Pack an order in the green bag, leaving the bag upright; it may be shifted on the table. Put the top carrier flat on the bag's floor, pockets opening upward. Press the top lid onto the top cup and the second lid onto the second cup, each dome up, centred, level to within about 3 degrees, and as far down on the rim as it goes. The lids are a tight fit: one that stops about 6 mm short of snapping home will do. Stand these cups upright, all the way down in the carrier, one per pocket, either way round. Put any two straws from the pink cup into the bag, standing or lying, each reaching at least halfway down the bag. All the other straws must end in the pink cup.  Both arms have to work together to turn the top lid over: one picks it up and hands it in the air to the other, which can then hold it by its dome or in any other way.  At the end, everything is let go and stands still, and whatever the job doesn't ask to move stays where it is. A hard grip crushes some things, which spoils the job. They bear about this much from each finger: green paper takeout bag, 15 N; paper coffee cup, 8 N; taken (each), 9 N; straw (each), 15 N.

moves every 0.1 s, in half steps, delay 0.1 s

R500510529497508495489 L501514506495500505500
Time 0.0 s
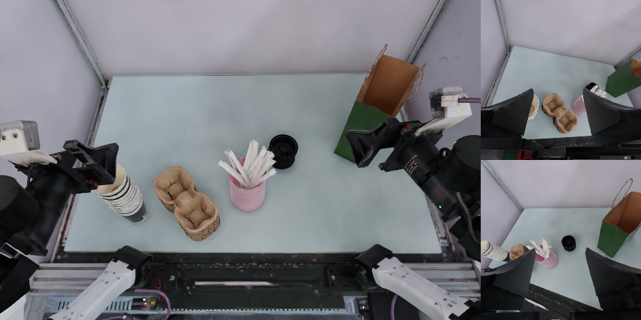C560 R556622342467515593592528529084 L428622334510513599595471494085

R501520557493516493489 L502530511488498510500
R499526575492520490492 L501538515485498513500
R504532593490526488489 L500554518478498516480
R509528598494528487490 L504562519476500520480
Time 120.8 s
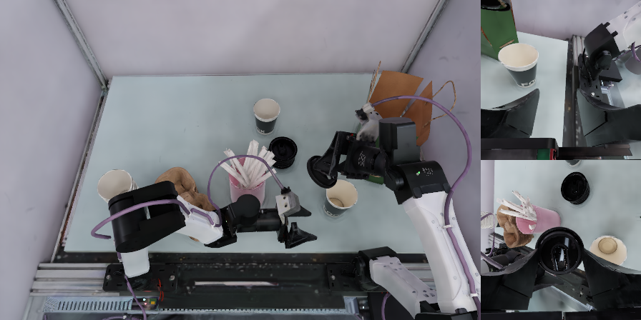C560 R549675352451563561586548518070 L542705325599509506508485401064

R539548479502490468500 L546520538525482485500
R541548480502490468500 L543510549524478482500
R545556476501488464500 L549516563524474480500
R539546479498490471500 L537516548519478485500
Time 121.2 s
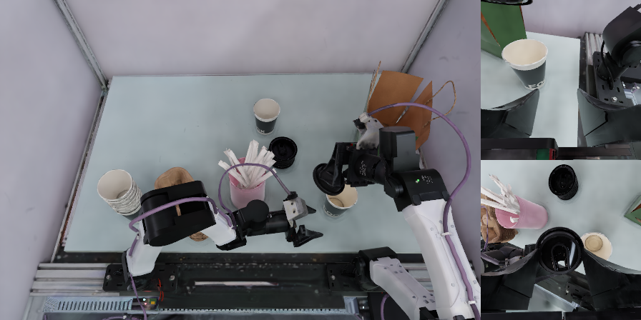C560 R554681350457567561590537523070 L548713330599507514515493401065

R542548476498488467500 L527510550517478485512
R543548476496486467500 L523498549513480484512
R544554472497486465500 L524490554514480480509
R535542476496490471500 L517494546511482486500
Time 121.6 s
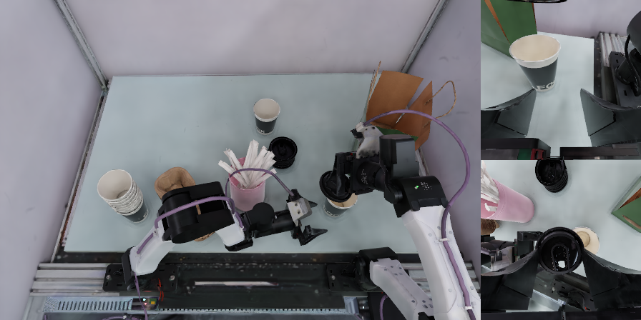C560 R559687347463571560593524528070 L551718336597504523523497403076

R531536478495490475500 L510496541509484487508
R529532479494490476500 L509492534508486489508
R527532479494490478500 L512490531508488489506
R527532479494492480500 L511496529508490491500
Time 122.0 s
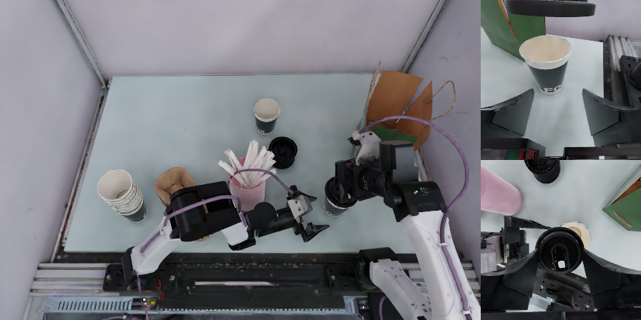C560 R562691346468573560593515533070 L552719340596501528528498404083

R524528480493492482500 L509498526508490491500
R524526482493494482500 L509498526507490493500
R522528482493494484500 L509498524505490493500
R520526480493494484500 L509496524505492493500
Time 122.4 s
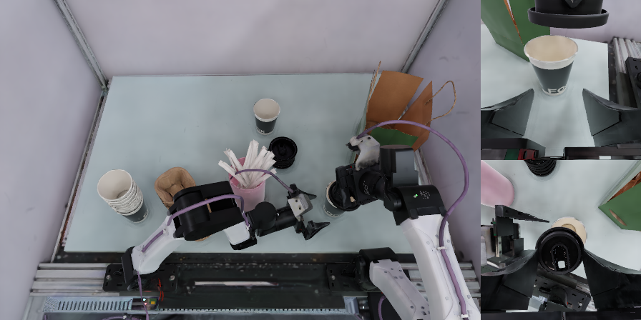C560 R565693344470575560593508536070 L553720342595500531531498405083

R518522483493496486500 L508494520505492493500
R513516484492498490500 L507496518505494493500
R511514488491498492500 L506494513505496493500
R509514487491498494500 L506494511505496493500
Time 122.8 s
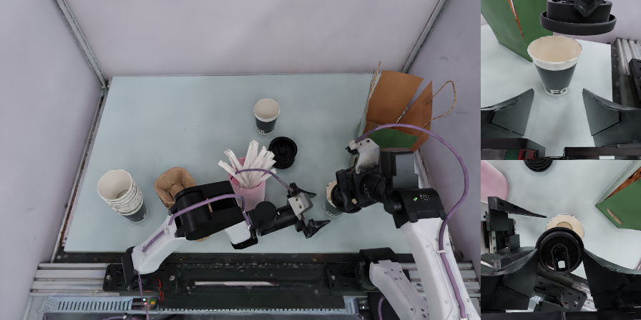C560 R566694344472575560593504537070 L553721344594499533533498406083

R509514487491498494500 L506494511505496493500
R507514487491498494500 L506494511505496495500
R506512489493500496500 L506496509505496495500
R505510493493500496500 L503496507
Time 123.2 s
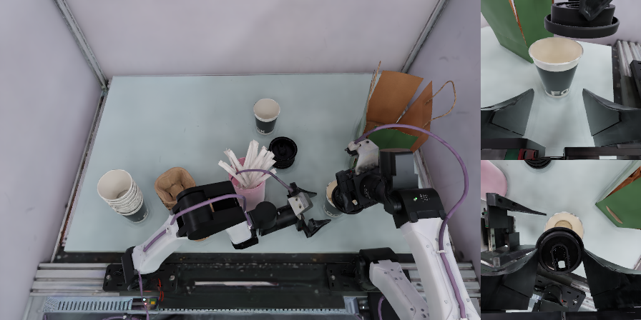C560 R567695343473576559592503538070 L553720344594497533533498406083

R503506496 L501494504
R502504498
hold
R500496502
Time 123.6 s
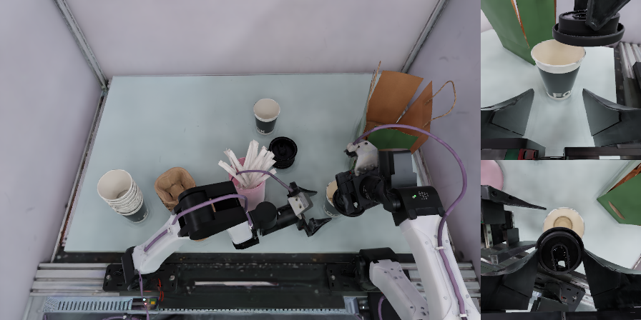C560 R567696342474579556592503538070 L554720345594496535535499406083

R500494502
R498494502
R498494502
R498496502
R500496502
R500496502
R498496502
hold
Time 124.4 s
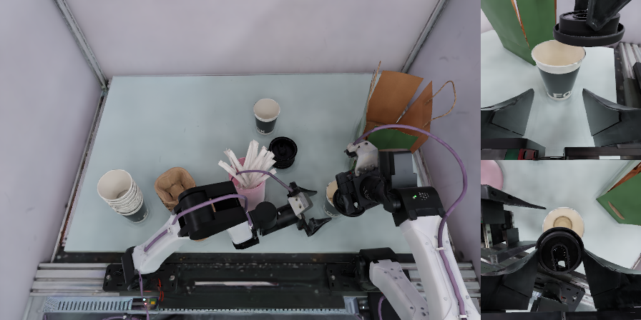C560 R567696342474579556592503538070 L554720345594495535535499406083

hold
R498502510 L515498505
R497508516 L531496510
R496512522 L542494512
R495516526 L542506512
R495518524 L531522508496502511500
R494518521 L526532505495502513500
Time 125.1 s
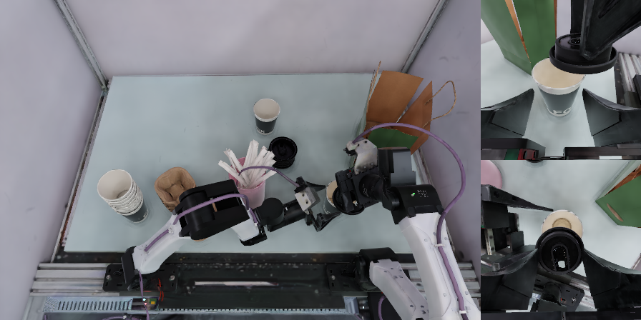C560 R567697344475579556593503538070 L560714347593490535535499406083

R494516519 L522532504495502513500
R492514519 L520530504496500511500
R493514517502500500500 L519528506496500509500
R493514515 L514528503496500509500
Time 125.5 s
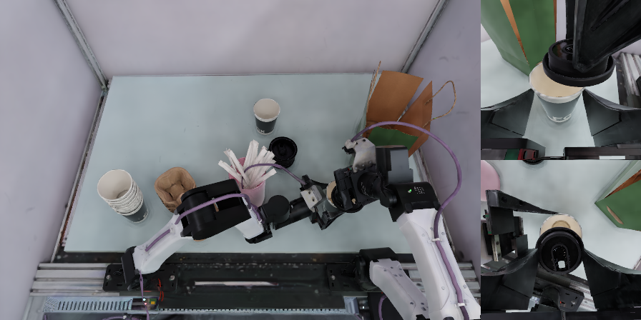C560 R567698345475579556593503538070 L563715349593492535535499406083

R494512511 L514526501496500509500
R496510509 L514524501496502509500
R495510507 L512522500496502507500
R495510505 L508524500496502507500
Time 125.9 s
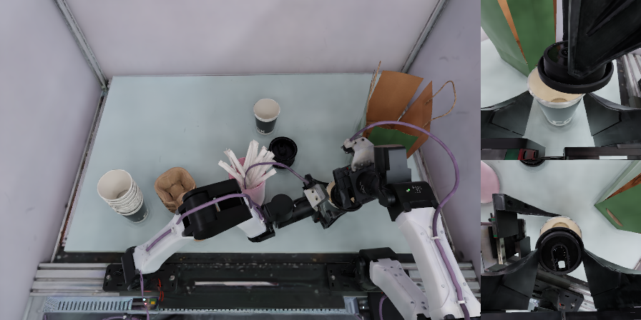C560 R567698346475578557593502538070 L565715349593492535535499406083

R495510505 L502526498496500507500
R497508504 L502526498496500507500
R497504504 L502524498496500507495
L503522496496500507495
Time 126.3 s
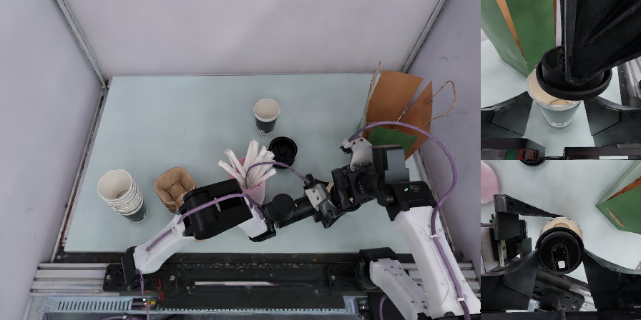C560 R566699347475579557593503538070 L565716350593492535535499406083

L503520496496502507494
L501514496499502504494
L503506496500502502494
L500504498500500502494
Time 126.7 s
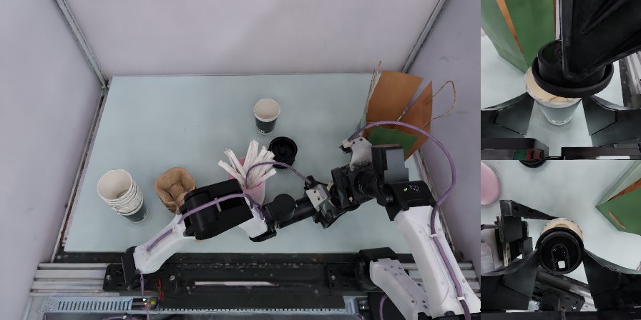C560 R566699347475578557593503538070 L565718350594495535535499406078

L500504498500500502507
L500504498
L500504498
L500504498
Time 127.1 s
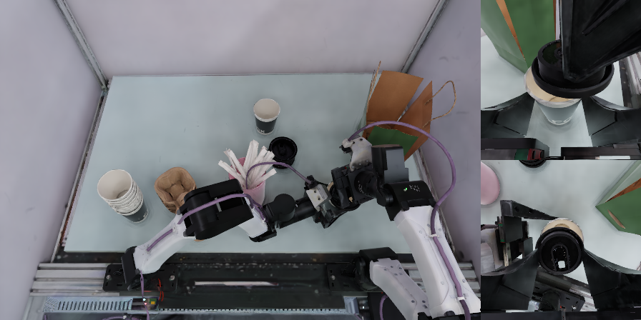C560 R566699347475578557593503538070 L565718350594495535535499406077

L500504498
L498504498
L498504498
hold
hold
hold
hold
L498504500
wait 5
R499504506
R497506514
R496508520
R495508526
R495504526
R496504522
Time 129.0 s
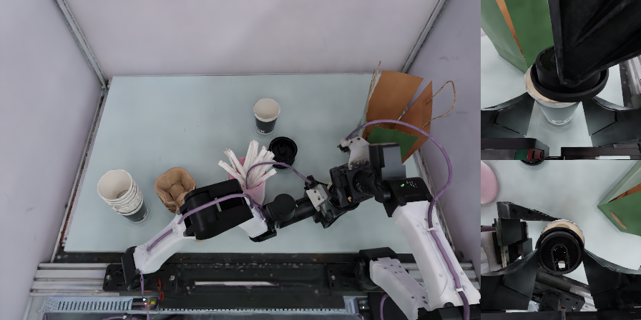C560 R566701348474580555592504538070 L565718350594495535535499406077

R497506516
R498510512
R498512510
R498510510
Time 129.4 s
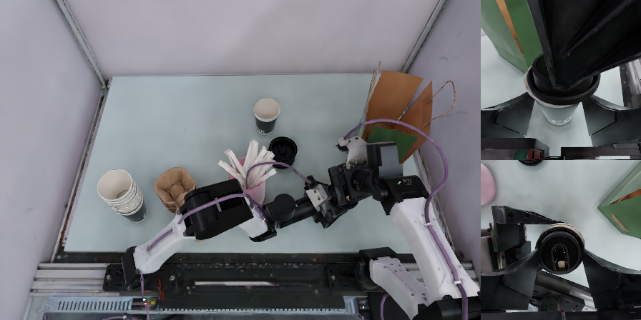C560 R566703350475580555592503538070 L565718350594495535535499406077

R498510510
R499506506
R499502504
hold
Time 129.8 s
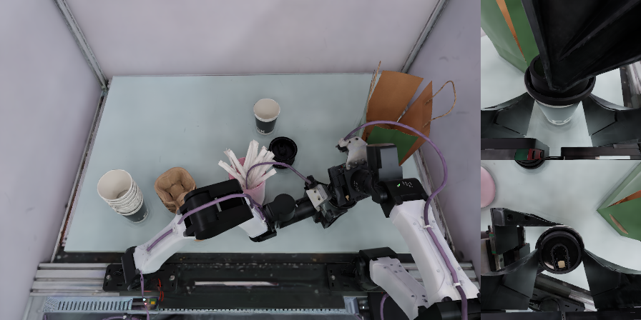C560 R565704350474578557592503538070 L565718350594495535535499406077

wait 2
R498506498496500499500
R499512496494500499500
R500516492492500498500
R500522488490500498500
R500522488488500498500
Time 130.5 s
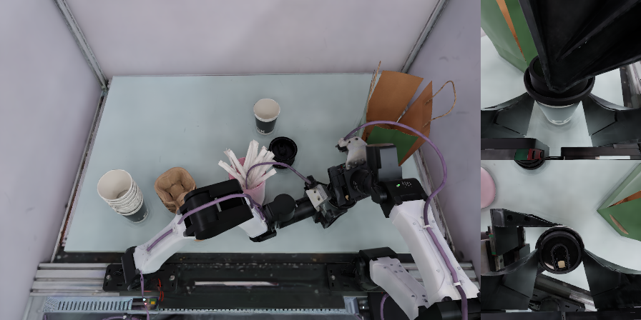C560 R565704351474578557592503538070 L565718350594495535535499406077

R500522488488498498500
R500522488488494498500
R498522487488490498500
R500522488488488498500
R501522486488486498500
R501522486488482498500
R499522484488480498500
R499522484488480498500
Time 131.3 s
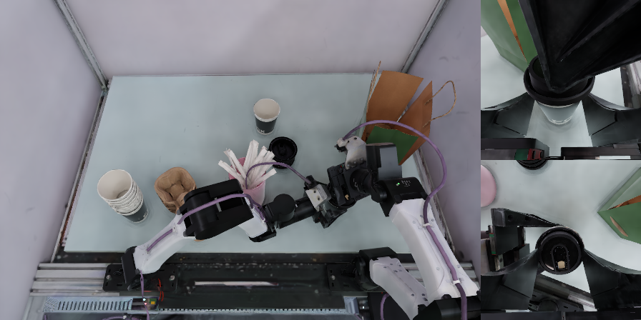C560 R565704351473578556591503541070 L565718350593495535535499406077

R500522482488480498500
R500522482488478498500
R500520482488478498500
R500520480489476496500
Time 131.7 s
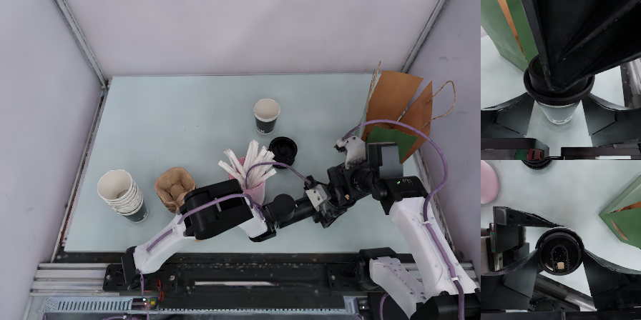C560 R565704351470578555589503545070 L565718350593495536536500407077

R500520480489476496500
R500520478489476496500
R501520476487476495500
R501520476487476495500 L503500496
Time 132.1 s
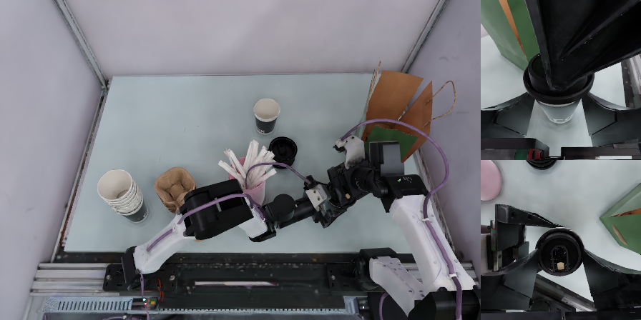C560 R565704352466578553587503550070 L565718350593495536536500407077

R501520476487476495500 L503500496
R501520474487476495500 L503498496
R501520474486478497500 L503498496
R501520474486478497500 L502496498
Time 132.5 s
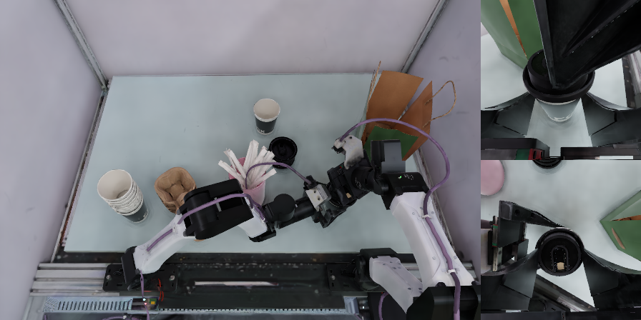C560 R564704352463578551583502556070 L565719350593498536536500407076

R501522474486488497500 L504484499502502492500
R503522472484500497500 L508464502503500484507
R503522472484506497500 L508460502503500484500
R505522473484510497500 L508460502503500484500
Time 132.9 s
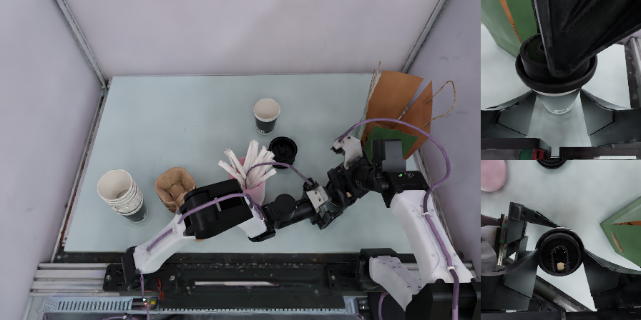C560 R564704352461577550581502559070 L564723350593503536536500407074

R505520473484514497500 L508462502505500485507
R505522473484516497500 L508462502505500485500
R505524474484516499500 L508464500505500485500
R507524475484518499500 L508464500507500487500
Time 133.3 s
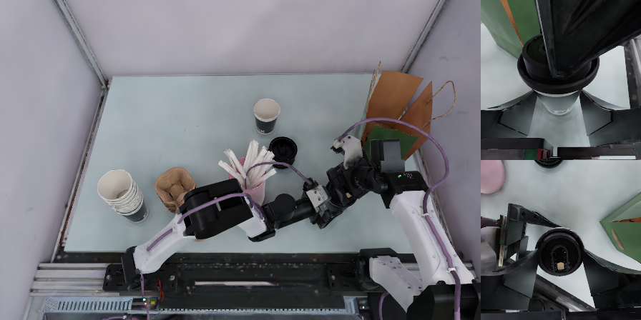C560 R564704352464578551583502556070 L564723350593503536536499407072

R507524475486518499500 L508464502507500487500
R507522477486520499500 L508466502504500489500
R507522477486522499500 L507466504504500489500
R508524479484524499500 L507468504504498489500
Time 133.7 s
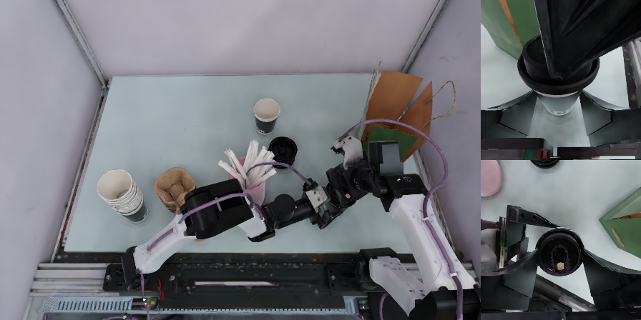C560 R564704352467578553585501552070 L564723350594502535535499406072

R508522479485524501500 L505468503504498489500
R508522479485524501500 L505468505504498491500
R508522479485522501500 L505470505504498491500
R506522479485518501500 L505470505504498491500
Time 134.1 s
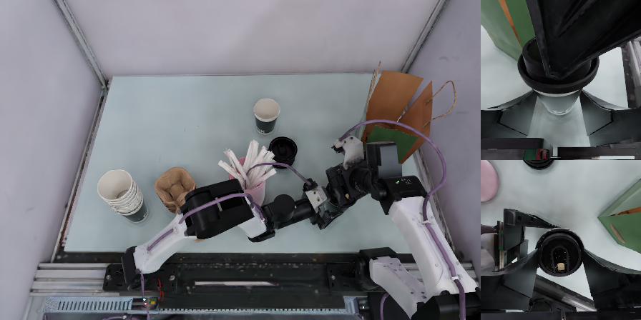C560 R565704352470578555588500547071 L564723350594501534534499406072

R505522476485512501500 L505472505504498493500
R505522476485510501500 L503472505504498493500
R503522474484506501500 L503476505504498493500
R501524474484504501500 L504476503504498493500
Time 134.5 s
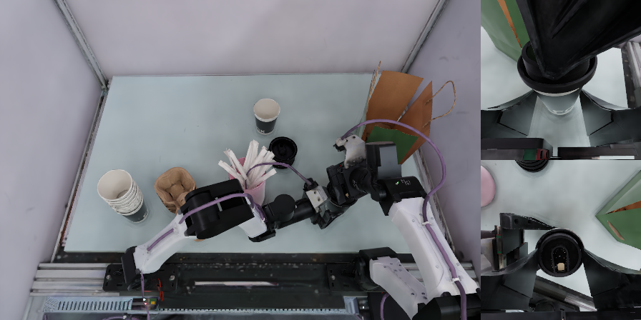C560 R565704352473578557591500542071 L565722350594500534534499406072

R501522476485502501500 L502478502504498493500
R501522476486500499500 L501478504503498495500
R501522474486500499500 L501480504503500495500
R499522473486498499500 L502480502503500495500
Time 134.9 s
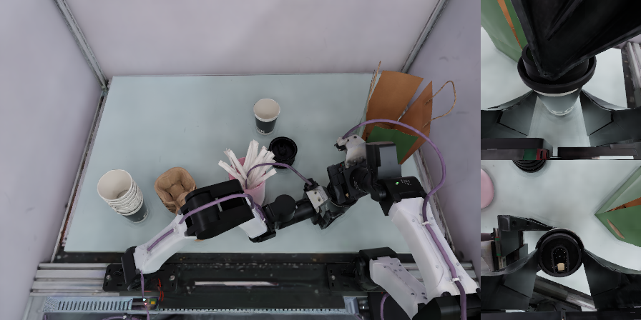C560 R566704352474578558592501540071 L565722349594500535535499406072

R499522473486498499500 L502482502503500495500
R499522473486498499500 L501482504503500495500
R499522473486498499500 L500482502503500495500
R499522473486498499500 L500482502503500495500
R499522473486496499500 L500482502503500495500
R499522473486496499500 L500482502
R499522473486496499500 L499482504
R499522473486496499500 L500484502
R499522473486496499500 L500484502
R499522473486496499500 L500484500
R499522473486496499500 L500484502
R499522473486496499500 L500484502
R499522473486496499500 L500484502
R499522473486496499500 L500484500
R503518476490498500500 L502484498503500495514
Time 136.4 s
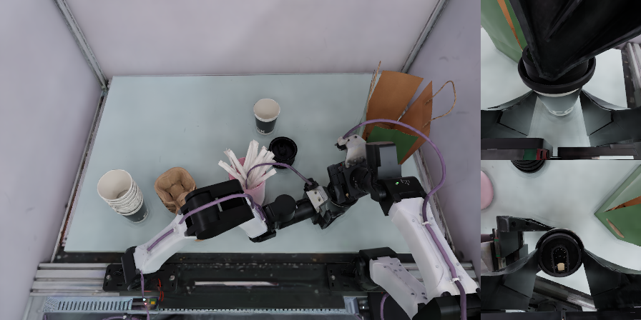C560 R566704353475578558592501539071 L565722350594500535535499406072

R506516479492500500500 L502484498503500495512
R510514482495502503500 L500490500501500496509
R511512486497504504500 L491554494493502517500
R509514484 L497558495493502517500
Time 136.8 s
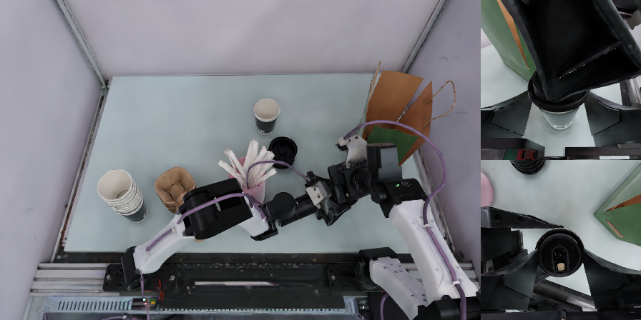C560 R566704352475576559592501538071 L566713351593489535536500407084

R507510485 L503556496493500515500
R505510487494498499500 L502556498491500515500
R505510487483496495500 L506558499491500515500
R505512487474496489500 L512560500491498515500
R505512487474496489500 L512560500493498515500
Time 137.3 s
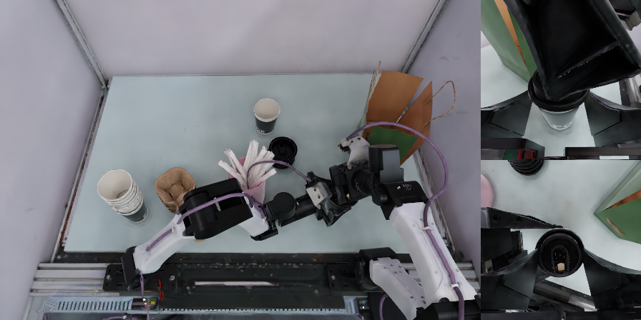C560 R566704352475577559593502537071 L567713350593489535535500406084

R505512487466496487500 L510562500493500515500
R503512482462496484500 L507562495493502513500
R504512480456496483500 L507562493493502513500
R504512480455496481500 L507562493493502513500
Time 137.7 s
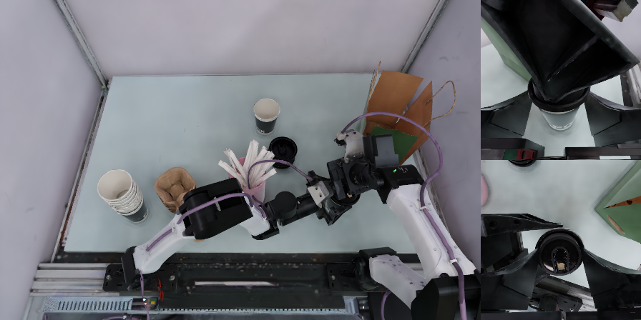C560 R567704353479584549593502536071 L567713351593490536536500407084

R504510478466496485500 L507562493493502513500
R505508476477496491500 L505560493493502513500
R503508476485496495500 L502558490493502515500
R503510476486494497500 L500556490493502515500
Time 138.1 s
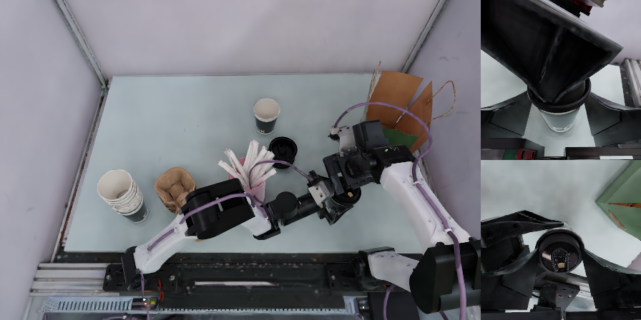C560 R567705354484591538593501535071 L568713352592488536536500407084

R500510478488494498500 L496554491493502517500
R500508480488494498500 L493550493493502515500
R500508480490494498500 L493546495493502515500
R502508480490496498500 L493540496493502513500
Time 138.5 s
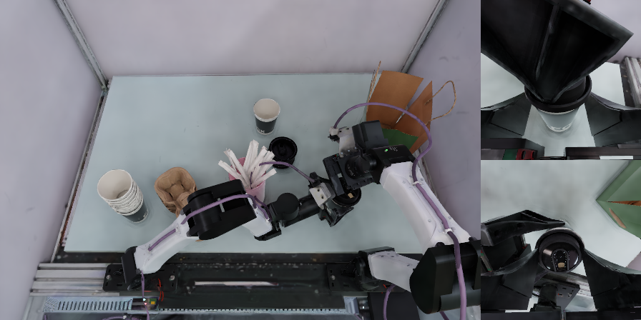C560 R567705353485592537593501536071 L569715351593490536536500407084

R502508482490496500500 L493532496494500511500
R501508484490496500500 L492522498496500507500
R501508484490496500500 L494514499
R501508484490496500500 L496504501
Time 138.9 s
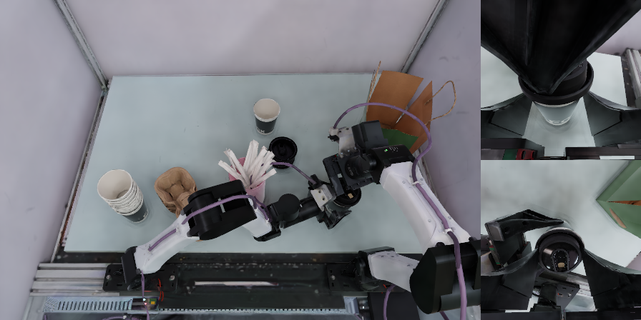C560 R567705353485592537593501536071 L568720350594496535535500406084

R501506484490496500500 L497496504
R501506484492496500500 L497494504
R501506484492496500500 L497494504
R501506484492496500500 L499492504
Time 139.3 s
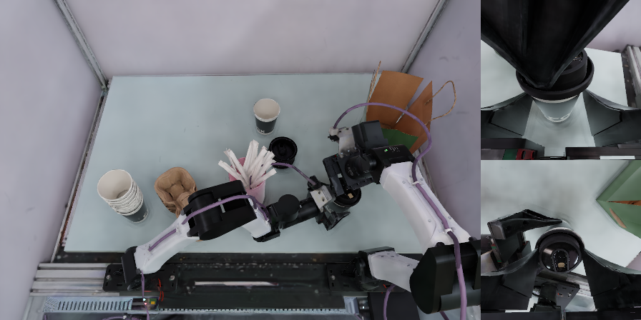C560 R567705353485592537593501536071 L568721350594498535535500406084

R501508484490496500500 L499490504
R501508484490496500500 L501490504
R501508484490496500500 L501490504
R501506484490496500500 L501490504
R501506484492496500500 L501490504
R501506484492496500500 L503488507
R501506484492496500500 L506488509
R501508484490496500500 L506488509
R501508484490496500500 L507488507
R501508484490496500500 L507488505501500496495
R501506484492496500500 L507488505501500496495
R501506484492496500500 L507488504501500496494
R501506484492496500500 L508490502501502496494
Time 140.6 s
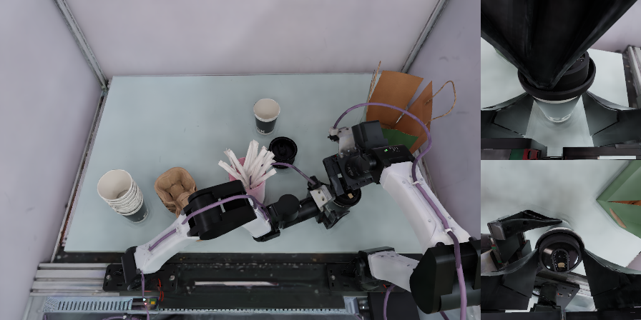C560 R567705353485592537593501536071 L568721351593497536536500407080

R501508484490496500500 L506492499500502498494
R501508484490496500500 L505492497500502498494
R501508484490496500500 L505494495500504498494
R501506484492496500500 L505494497500502498495
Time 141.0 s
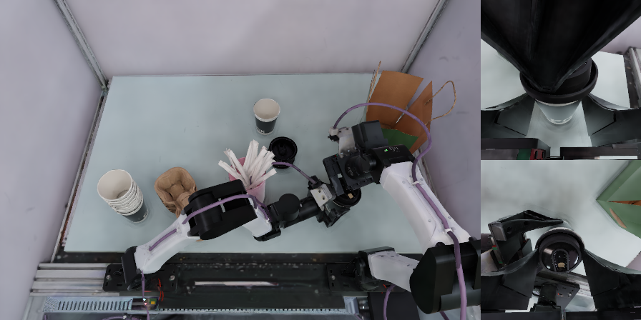C560 R567705353485592537593501536071 L568720351593497536536500407076

R501506484492496500500 L502494498500502498495
R501506484492496500500 L503494496500502498507
R501508484490496500500 L503494496
R501508484490496500500 L503494496
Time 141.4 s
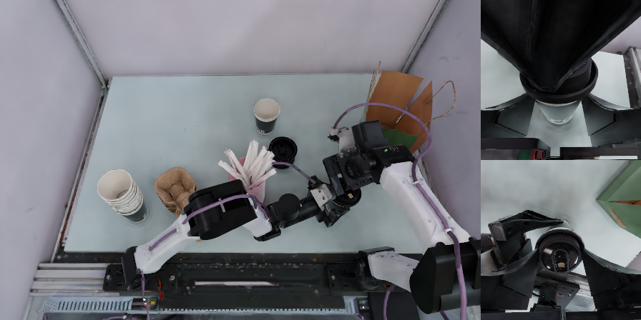C560 R567705353485592537593501536071 L568720351593497536536500407076

R501508484490496500500 L502494498
R501506484492496500500 L502494498
R501506484492496500500 L502494498
R501506484492496500500 L502494498
R499508484490496500500 L502494498
R499508484490496500500 L502494498
R499508484490496500500 L500494498
R499506484492494500500 L500494500
R499506484492494500500 L500494500
R499506484492494500500 L500494500
R499508484490496500500 L500494500
R499508484490496500500 L500494500
R502512482488496500500 L500494500
R502518478486498497500 L500496500
R505522476486500497500 L500496498
R505520476486500497500 L500496498
R503520476486496497500 L500496500
R503520476486492499500 L500496500
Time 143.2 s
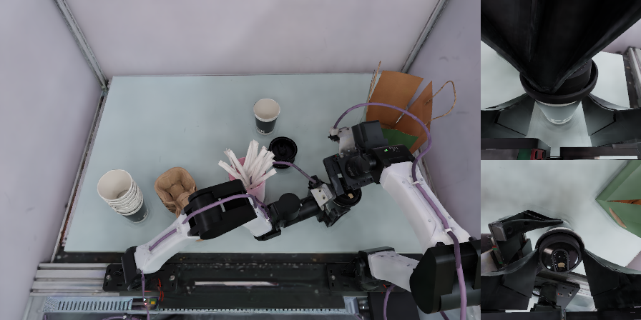C560 R567705353486592537594501535071 L568720351593497536536500407076

R501518476486488499500 L500496500
R503518476486486499500 L500496500
R501518476486482499500 L500496500
R501518474486480499500 L500496500
R499518473486476499500 L500496500
R499518473486472499500 L500496500
R499518473486470499500 L500496500
R497518473486468499500 L500496500
R497518473486466499500 L500496500
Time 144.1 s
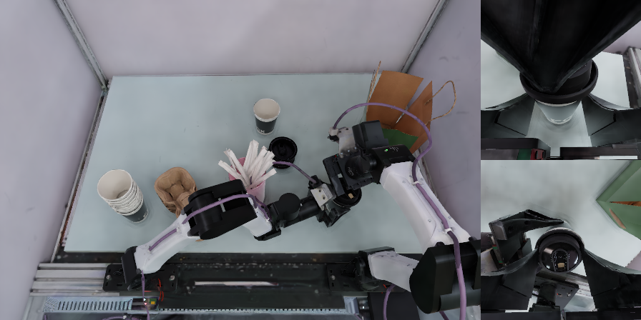C560 R567705353484592537593501537071 L568720351593497536536500407076

R497518473486466497500
R499518473486466497500 L500496500
R499518473486466499500
R499518473486466499500
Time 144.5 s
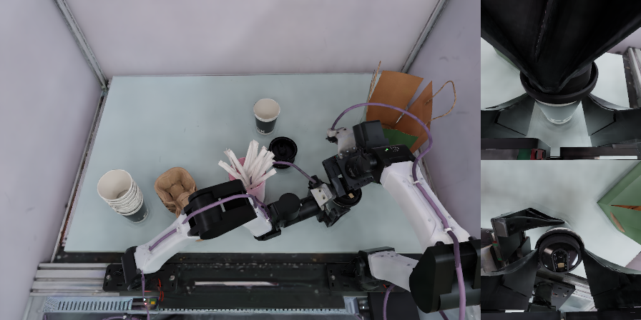C560 R567705353482592536590500543071 L568720351593497536536499407076

R499518473486468499500
R497518473486468499500
R497518473486470499500
R500518471486470499500
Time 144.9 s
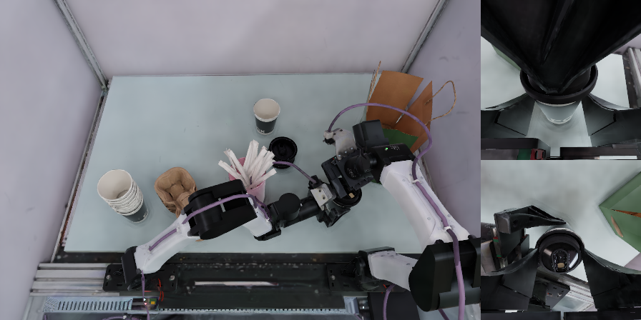C560 R567706353480592534586500551071 L568720351594497535535499406076

R499514473488474500500 L500496502
R499514473487474502500 L500496502
R499514473487476502500
R499514473488478500500
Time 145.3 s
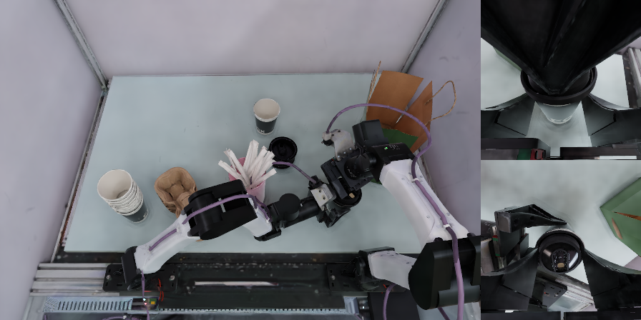C560 R567706353479592533585500553071 L569720351593497536536499407076

R499514473488478500500
R499514473488480500500
R501514474488480500500
R499514473488482500500
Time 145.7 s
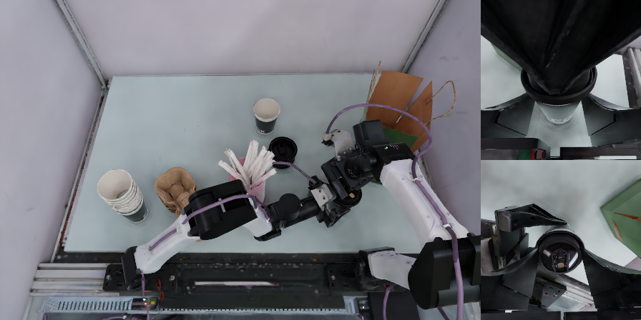C560 R567706353478592533584500554071 L569720351593497536536499407076

R499514473488482500500
R499514473488482500500
R501514474488482500500
R501514474488484500500
R501514474488484500500
R499514473488484500500
R501518474488490500500
R501522474488496500500
R503522474486500499500
R503522474486502499500
R503524476486506499500
R505522476486510499500
R505522476486514499500
R505522476486516499500
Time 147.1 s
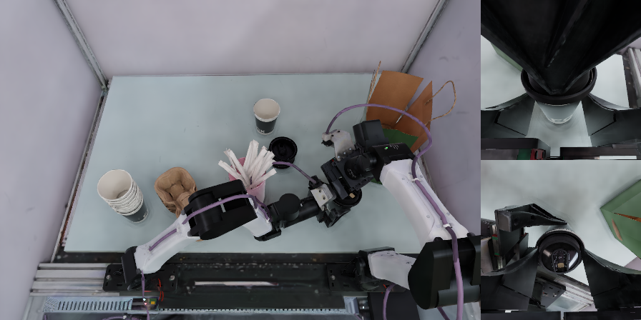C560 R567706353479592533584500555071 L569720351593497535535499407076

R505522476486518499500
R503524476486520499500
R504520478486520499500
R504518478488520500500 L499498506
